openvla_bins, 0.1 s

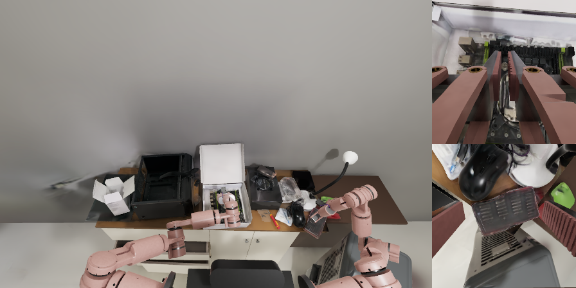R 529 359 1104, 3 44 90, 78 -57 25, 81. L 37 301 1255, -9 10 99, 99 -11 10, 7. Camera 1201, -1 -69 -72

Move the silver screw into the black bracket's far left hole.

128 128 128 128 128 128 253 125 127 130 128 127 128 8
